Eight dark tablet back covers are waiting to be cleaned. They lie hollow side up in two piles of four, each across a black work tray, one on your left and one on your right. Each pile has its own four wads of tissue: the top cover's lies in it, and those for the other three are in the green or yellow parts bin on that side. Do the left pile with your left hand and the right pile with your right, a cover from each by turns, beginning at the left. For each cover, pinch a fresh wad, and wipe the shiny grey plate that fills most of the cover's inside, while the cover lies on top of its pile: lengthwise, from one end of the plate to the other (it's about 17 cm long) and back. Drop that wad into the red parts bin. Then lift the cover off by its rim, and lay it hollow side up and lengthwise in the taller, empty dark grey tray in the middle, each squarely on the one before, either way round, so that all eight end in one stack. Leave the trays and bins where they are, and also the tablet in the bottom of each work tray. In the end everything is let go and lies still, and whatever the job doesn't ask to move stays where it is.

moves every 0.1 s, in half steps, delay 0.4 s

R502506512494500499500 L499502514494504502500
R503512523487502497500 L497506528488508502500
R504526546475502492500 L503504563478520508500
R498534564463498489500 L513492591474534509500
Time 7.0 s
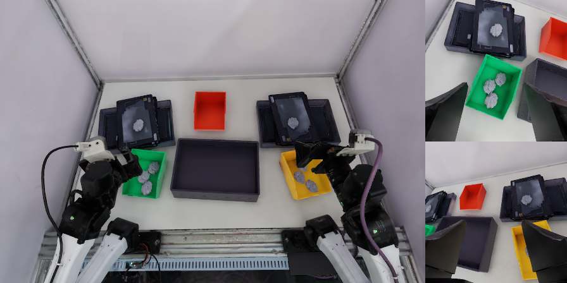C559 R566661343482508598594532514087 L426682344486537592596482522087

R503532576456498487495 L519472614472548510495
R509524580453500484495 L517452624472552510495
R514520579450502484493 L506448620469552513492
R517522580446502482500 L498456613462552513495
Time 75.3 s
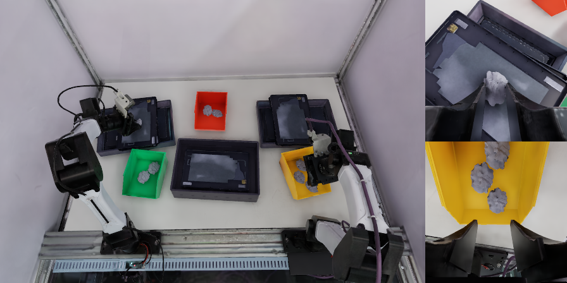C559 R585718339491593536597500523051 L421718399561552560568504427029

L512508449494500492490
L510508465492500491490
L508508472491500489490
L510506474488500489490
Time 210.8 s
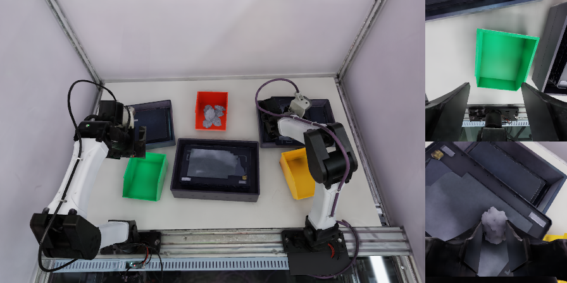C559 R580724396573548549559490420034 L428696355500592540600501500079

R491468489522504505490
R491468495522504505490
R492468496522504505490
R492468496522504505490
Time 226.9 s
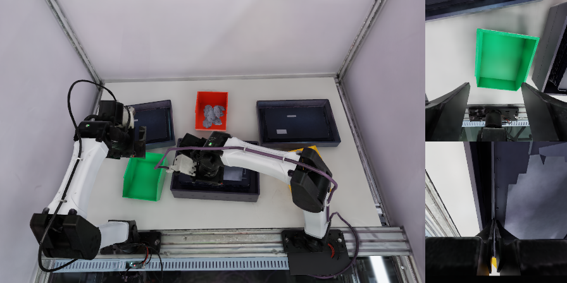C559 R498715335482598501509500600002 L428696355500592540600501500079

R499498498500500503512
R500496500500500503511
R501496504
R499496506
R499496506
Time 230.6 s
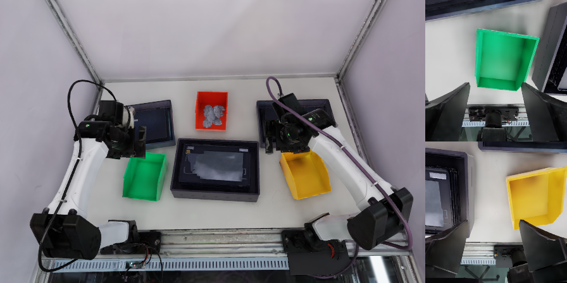C559 R553694355499591542600501501078 L428696355500592540600501500079

R500504497
hold
hold
hold
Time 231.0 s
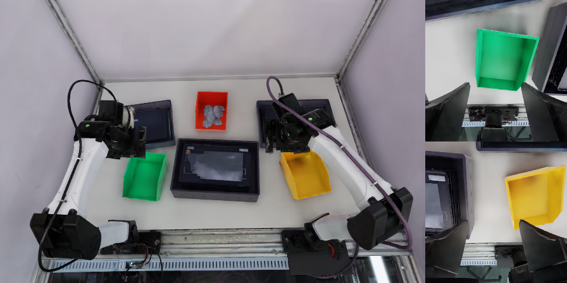C559 R553695356500591542600500500078 L428696355500592540600501500079

hold
hold
hold
hold
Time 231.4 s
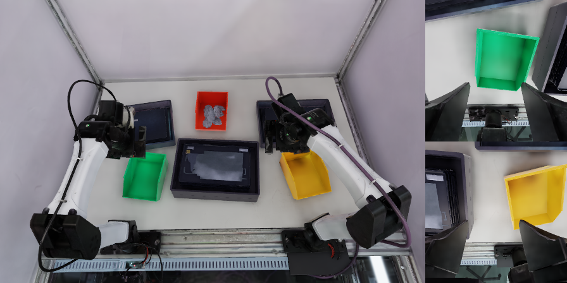C559 R554695355501591541600499500078 L428696355500592540600501500079

R498498501
hold
hold
hold
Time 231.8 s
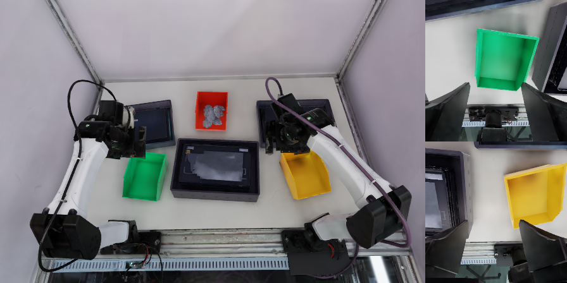C559 R554695355501591540600499500078 L428696355500592540600501500079

hold
hold
hold
hold
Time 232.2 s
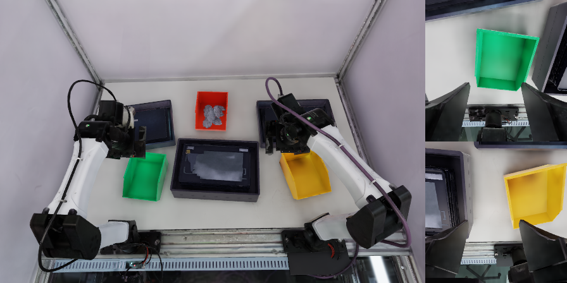C559 R554695355501591540600499500078 L428696355500592540600501500079

hold
hold
hold
hold
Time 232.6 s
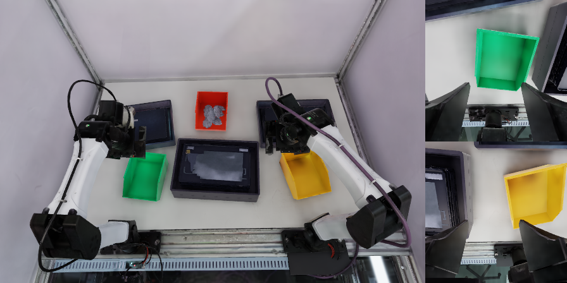C559 R554695355501591540600499500078 L428696355500592540600501500079

done
